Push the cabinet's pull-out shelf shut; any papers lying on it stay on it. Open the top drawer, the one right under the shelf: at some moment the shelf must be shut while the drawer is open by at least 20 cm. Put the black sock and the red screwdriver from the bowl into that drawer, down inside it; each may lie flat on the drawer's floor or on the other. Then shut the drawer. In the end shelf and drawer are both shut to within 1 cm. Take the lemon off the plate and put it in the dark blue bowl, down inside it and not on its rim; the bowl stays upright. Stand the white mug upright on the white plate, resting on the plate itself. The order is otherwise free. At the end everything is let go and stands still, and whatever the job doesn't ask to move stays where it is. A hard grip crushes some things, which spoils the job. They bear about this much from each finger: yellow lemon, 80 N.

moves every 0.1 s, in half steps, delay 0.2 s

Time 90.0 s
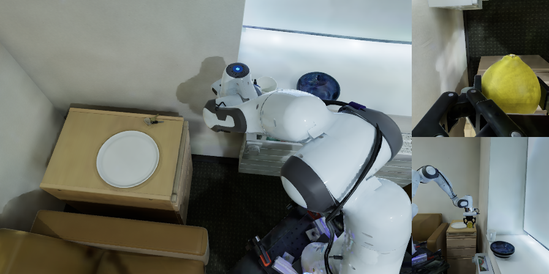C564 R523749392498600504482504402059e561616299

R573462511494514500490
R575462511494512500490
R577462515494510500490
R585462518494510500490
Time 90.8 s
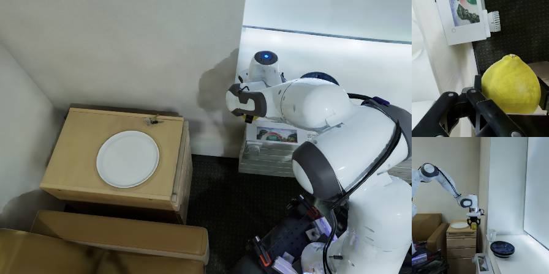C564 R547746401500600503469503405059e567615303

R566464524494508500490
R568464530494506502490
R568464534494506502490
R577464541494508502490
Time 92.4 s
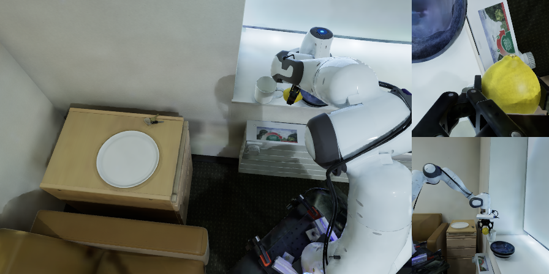C564 R589742419501600502458502409059e577620315

R563478548496504500490
R567478550496504500490
R570478552496504502490
R576478557496506502490
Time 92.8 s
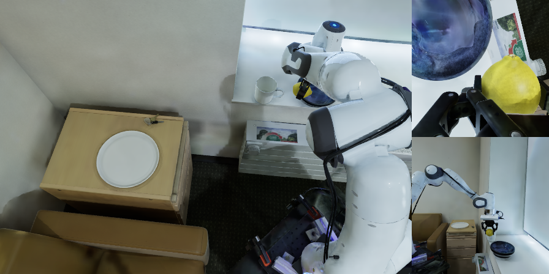C564 R600742425501600501455502411059e579623319

R563478548496504502490
R565484550496504500490
R566488552
R572492557496504500490
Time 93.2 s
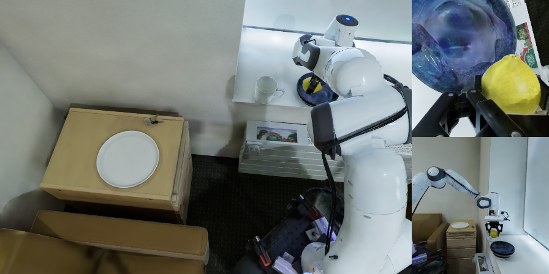C564 R611741431501600501453501412059e583627324

R557492550
R545518541
R530542534496502502490
R524562530
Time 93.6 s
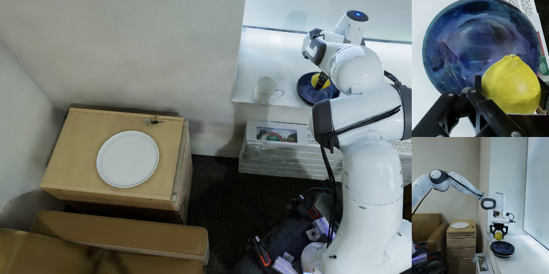C564 R621744437501600501451501413059e586634330

R518546527
R514546525
R508540524
R503536522
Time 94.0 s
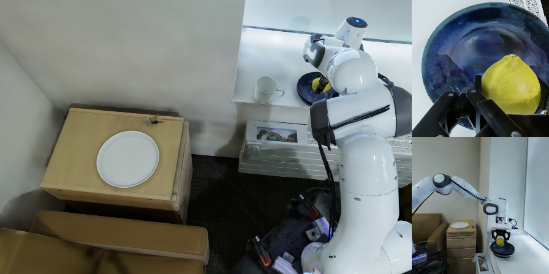C564 R623755438501600499451499413059e587641335

R501530520
R503522520
R503508520
R503502520
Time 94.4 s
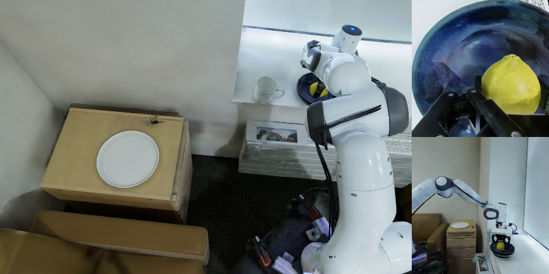C564 R623763438501600499451499413059e588645337

R503498518
R501500518
R501500518
R501502518
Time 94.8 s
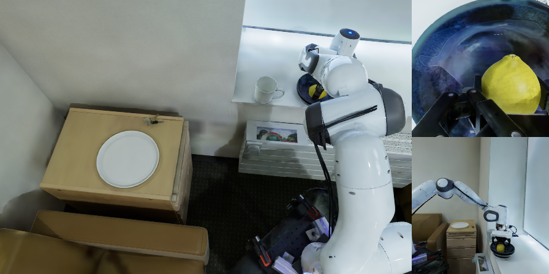C564 R623765438501600499451499413059e588647338

R501502518
R501496518
R503494518502500502517
R501494518502500502517
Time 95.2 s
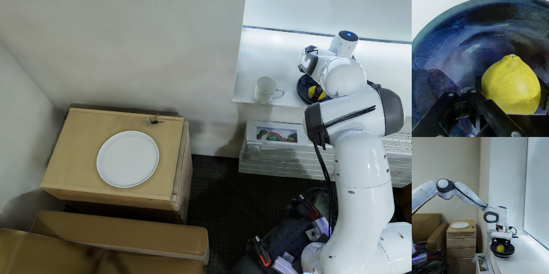C564 R623767438501600499451499413059e588648338

R503494518502500502517
R501494516502500502512
R501490516
R501490514
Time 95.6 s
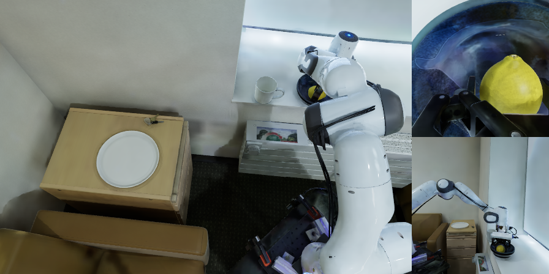C564 R623767439501600499451500413076e588648338

R501492508
R500496502
hold
R498500494
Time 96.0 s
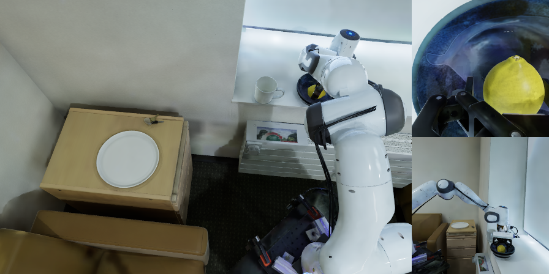C564 R624766441500600501451501413075e589648339

R498500494
R500500494
hold
hold
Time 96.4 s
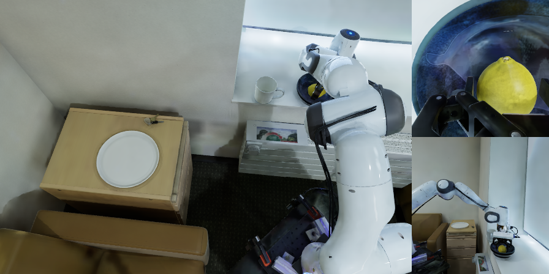C564 R624766441500600500451500413075e589648339

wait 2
R502474498
R502448498
R500406498
R500368496
R477348487500500500462
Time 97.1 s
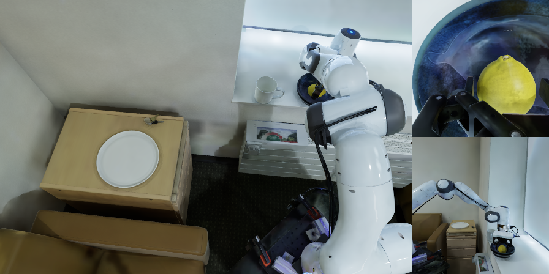C564 R624761442499600500451500413075e589645337

R457344479502500502462
R430384467504502504465
R415426454504502506474
R406462444502502506482
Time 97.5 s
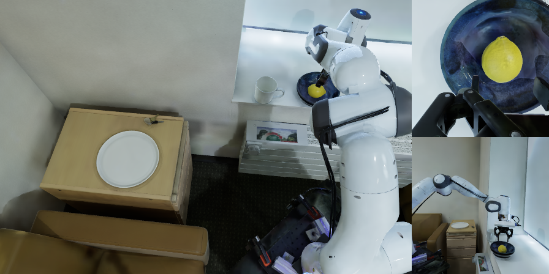C564 R618740443497600503453501412051e588637332

R432484448502502502491
R435492452504502502500
R431494454506504504500
R419492455508504505500
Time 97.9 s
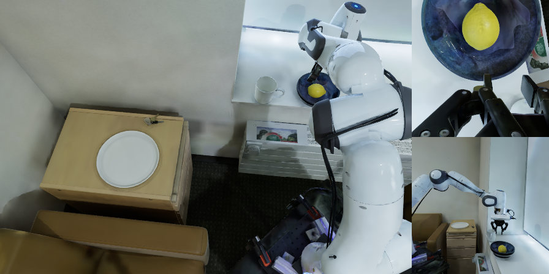C564 R606737439494600503455500411037e584630327

R433492460508504505500
R425490459509504507500
R421490459511504509500
R409490458511504511500
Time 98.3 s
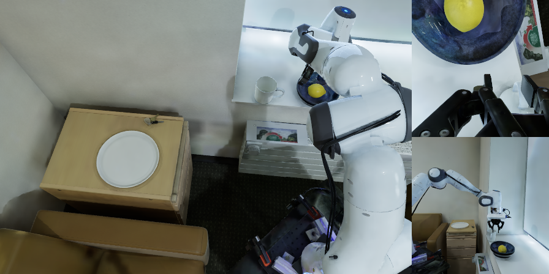C564 R596737436492600506456501410037e581626323

R427490461509504509500
R423490459509504509500
R423490461511504509500
R423490461511504509500
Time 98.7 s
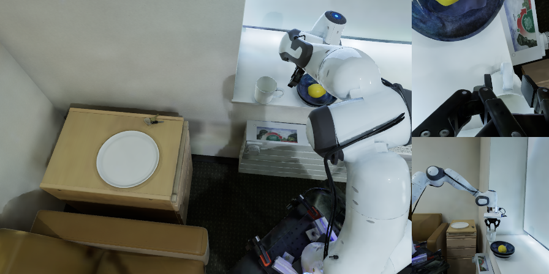C564 R585736433489599508458502409037e579623319

R429490463509504509500
R439492464507504510500
R452492467507506508500
R462492470507506508500
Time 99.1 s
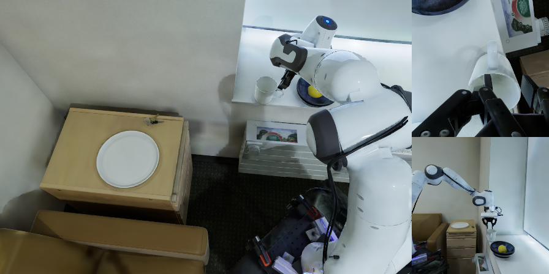C564 R575736430485598511459504409037e578620316

R468492474506506506500
R472492476506506506500
R474494476506506504500
R474494478504506504500
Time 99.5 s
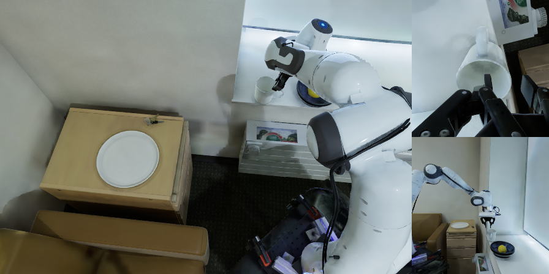C564 R570735429483598512460504409037e577619314

R474494478504506504500
R477494479504506506500
R485494481504508504500
R491494481504508504500
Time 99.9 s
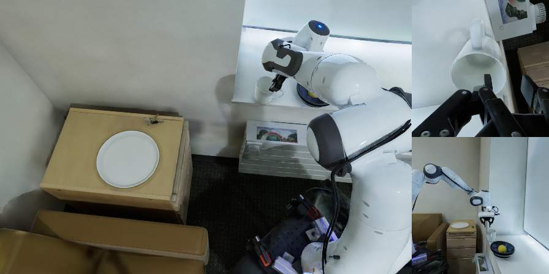C564 R567735428482597513460505409037e577618313

R495494482504508504500
R495494482504506504500
R495494482502506502500
R495494484502506502500
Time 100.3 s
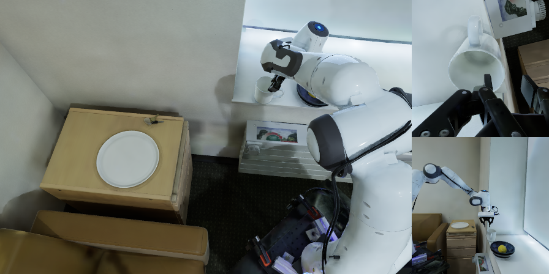C564 R566735428481597514459505409037e577618313

R495496484
R497496488
R499498492
hold
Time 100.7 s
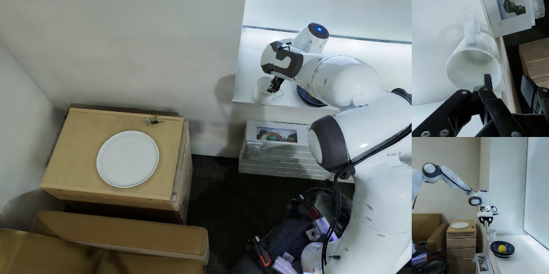C564 R565734426481597515457505410037e577617311

hold
R502502504
R502502504
R502502504
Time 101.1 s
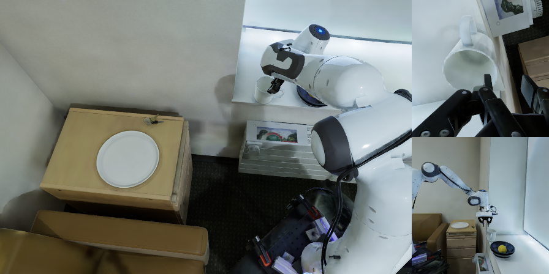C564 R566734425481597515457505410037e578616311

R502502504
R502502504
R502502504
R500502504
R500502504
R500502504
R500502504
R500502504
R500502504
R500502504
R500502504
R498502504
R498500504
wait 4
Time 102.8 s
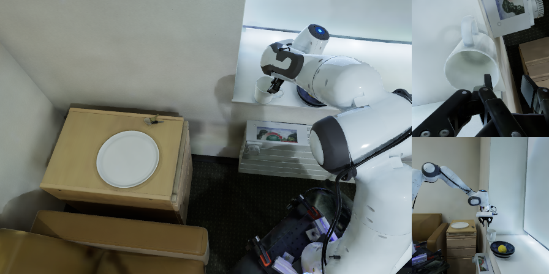C564 R565734426481597515457506410037e577617311

hold
R490518507
R481536515
R475560520
R475570522
R479570523
R487560523
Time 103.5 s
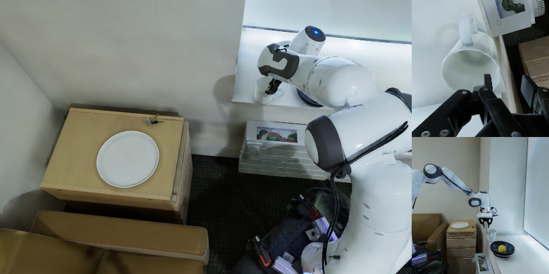C564 R563740427481597514456504410037e575620314

R491548521
R495536518504496502500
R497528516504496504500
R499516512504496504500
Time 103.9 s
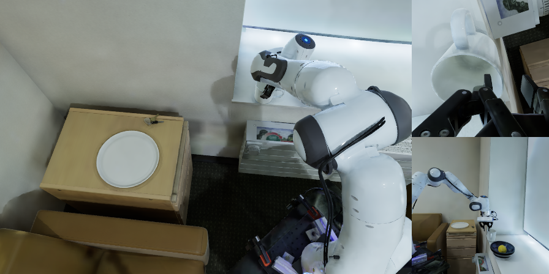C564 R561749429482597514456505410037e572625318

R499514510
R497514510
R495516510
R495520510
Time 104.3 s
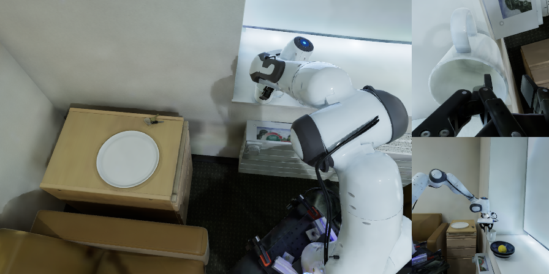C564 R561751429482597514456505410037e571627320

R497518510
R499512508
R501506508
R501502508504498502462
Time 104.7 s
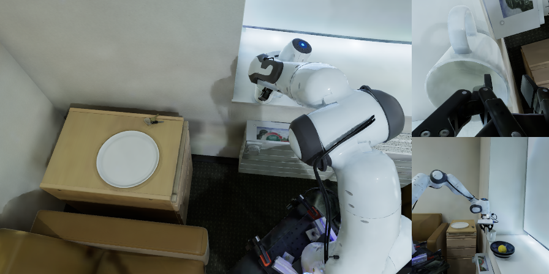C564 R560754430482597514456505410037e571628321

R500500506504498502462
R498500506504498502465
R500502504502498502474
R500500502500498502482
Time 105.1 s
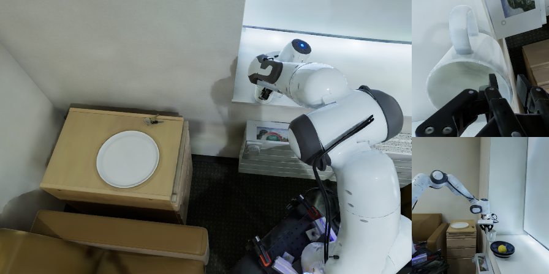C564 R560754430482597515456506410017e571628321

R500500500500498502491
R500500498500498500493
R500500498500500500493
R500500498500500500493
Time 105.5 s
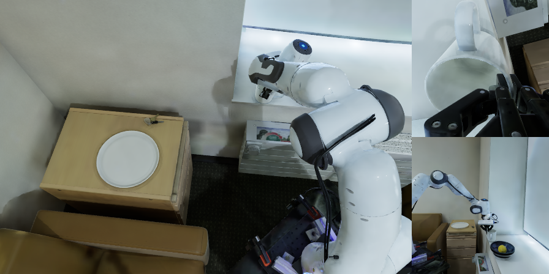C564 R560754431481597515457506410007e572628321

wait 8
R497478492
R495456486
R481450461
R470442436
R465444418
R458452409
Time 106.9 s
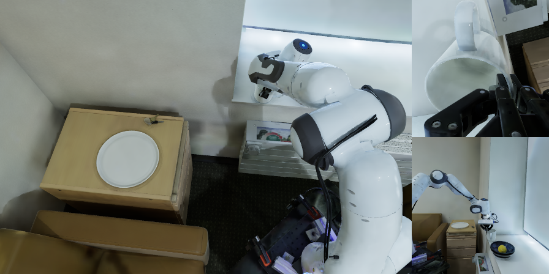C564 R557752429480597515458506409007e572626319

R456460405
R455468403
R471472424
R467472430
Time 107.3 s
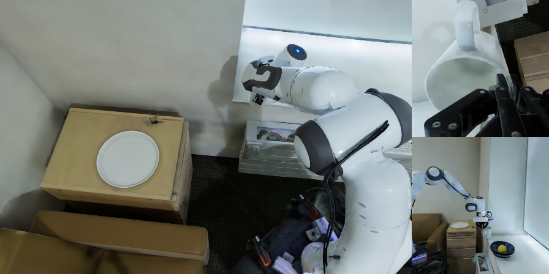C564 R548749416479597515459505409007e571620312

R460472435500506496493
R449472431500506496493
R460472444
R453474449
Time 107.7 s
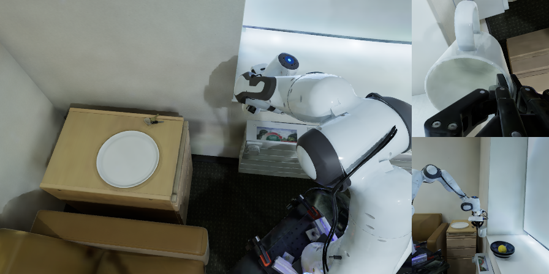C564 R541749409480597514458505409007e570617307

R449476451
R439476452
R451476461
R445478464
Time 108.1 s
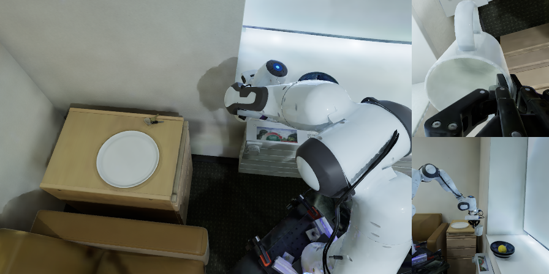C564 R532748401480597514458505409007e568615303

R442478466
R430478465502506500493
R446478471502506500493
R440480472502506498493
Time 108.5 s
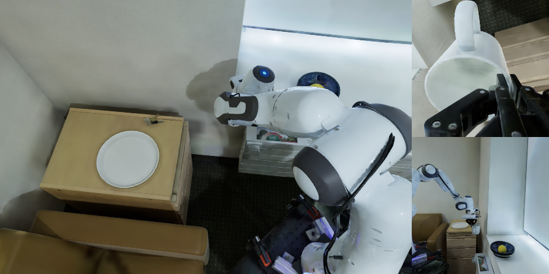C564 R522748396480597514458505409007e565615300

R436484472502506498493
R426484471502506498493
R441486480
R435488482504504498493
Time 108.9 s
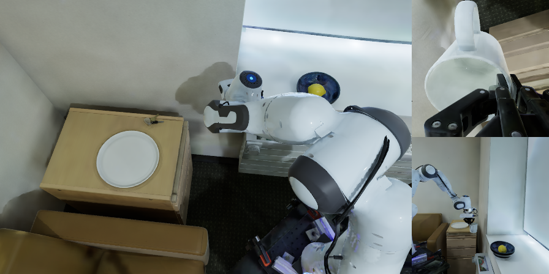C564 R512748391480597514457504410007e562615298

R431488487504504498493
R419490485504506498493
R433490492504506498493
R427492493504504496493
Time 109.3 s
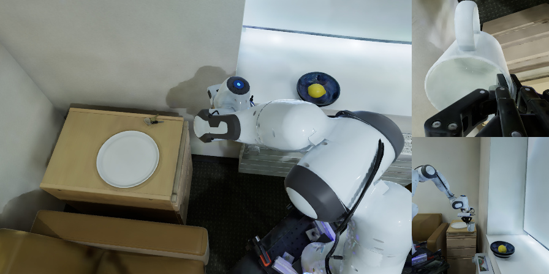C564 R500747385479597514457504410007e559615295

R423494491504504496493
R415494488504506496493
R431494495504506496493
R429494493502504496493
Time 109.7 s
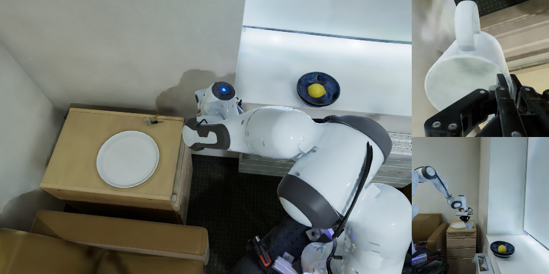C564 R489747380479597514456504410007e555617293

R425492491502504496493
R417492487502506496493
R433492492502504496493
R429492489502504496493
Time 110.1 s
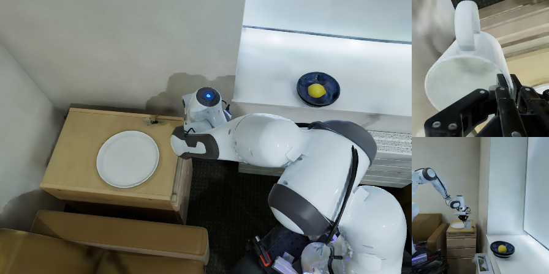C564 R480748377479597515456504410007e551619291

R427492489502504494493
R417492485502506494493
R433490492502506494493
R429492491502504494493
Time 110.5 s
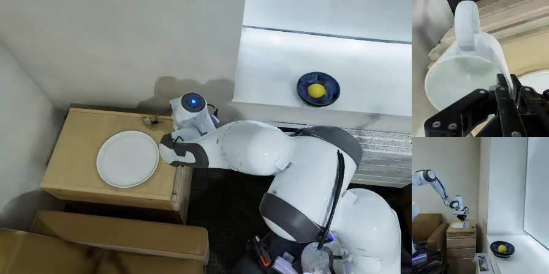C564 R468748372479597515456504410007e546623289

R427492491502504494493
R417492487502506494493
R433492492504506494493
R429492491504504494493
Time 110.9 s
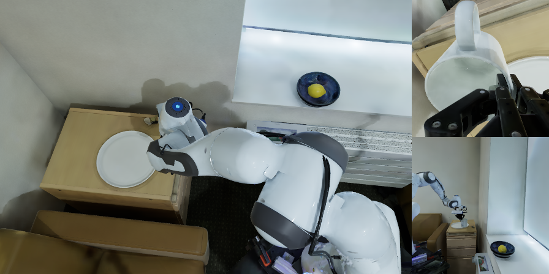C564 R457748368479597514455503411007e541626287

R425492489504504494493
R417492487504504494493
R433490494504504494493
R429492493504506494493
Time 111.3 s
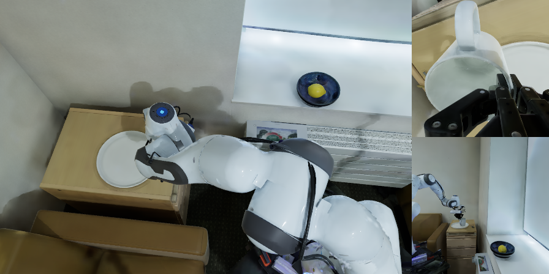C564 R448749364478597514455503411007e537630286

R425492491503506492493
R415492488505506492493
R431490493505504492493
R427494491506504494493
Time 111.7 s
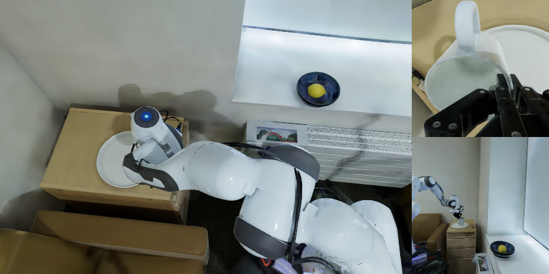C564 R436749359478597513454502411007e533636285

R423498491506504494493
R415500488508506493493
R431498495507506491493
R442516496507504491493
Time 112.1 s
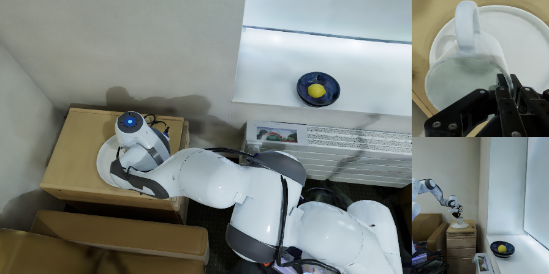C564 R425750355478597513454502411007e529642284

R454526501507504491493
R462532504508504493493
R466530506508504493493
R476516508506504494493
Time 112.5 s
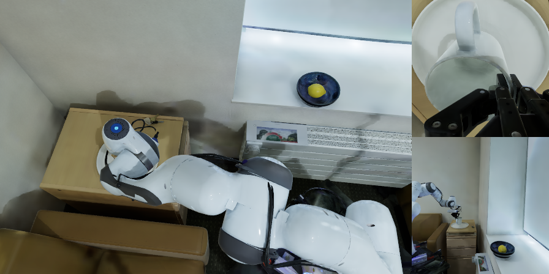C564 R419754353479597513454502411007e525648284

R483512509506504494493
R489508511506504496493
R493506513504504496493
R495506512504504496493
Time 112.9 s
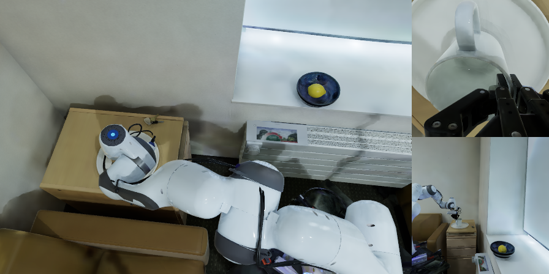C564 R417759352480597514454503411007e523654284

R493500513504504496493
R493500511504504496493
R495506508504504496493
R496512506504506496493
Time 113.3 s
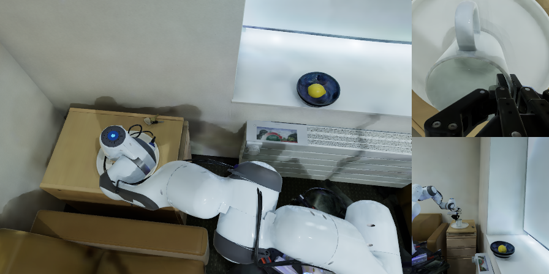C564 R416761353480597514454504411007e523655284

R496512506504506496493
R498512506504504496493
R498512506504504496493
R498512506504504496493
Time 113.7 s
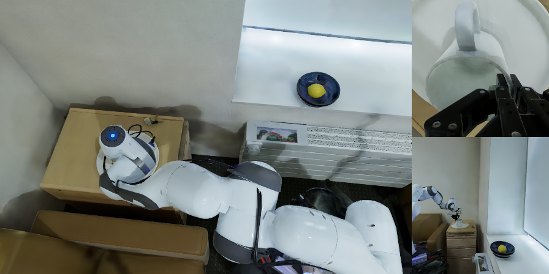C564 R416761353480597515454504411007e523656284

R498512506504504496531
R498512506504504496531
R500510506504504496530
R500504506504502496522
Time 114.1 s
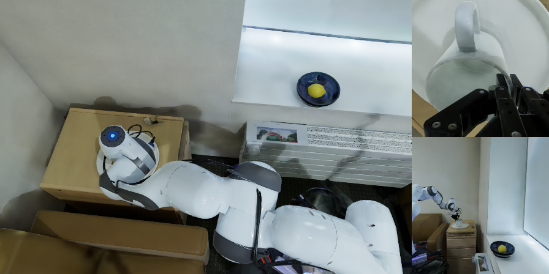C564 R416762353480597515453504412020e523657284

R500494504502502496513
R502490502500500498505
R502490498
R504494498
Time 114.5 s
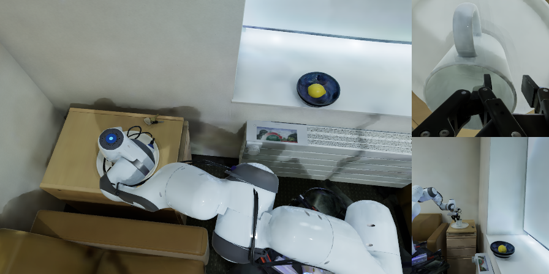C564 R415763354481597517452506412038e522659285

R506498496
R506498496
R504498496
R504498496
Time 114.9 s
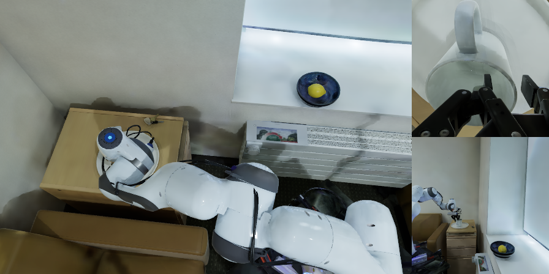C564 R416762354482597516452506412037e522658285

R504498498
R504498498
R504498498
R504498498
R504498498
R504498498
R504498498
R504500498
R504500496
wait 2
R498500496
